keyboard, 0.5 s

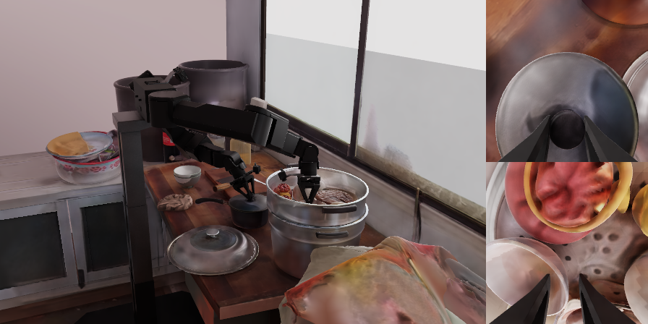R 225 665 1432, 0 96 -26, -2 26 96, 30. L 31 796 1774, 47 85 -25, -47 0 -88, 34. Camera 923, 0 34 94, 100 0 0

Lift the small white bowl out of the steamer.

R> f5 s1 x1 L> x4
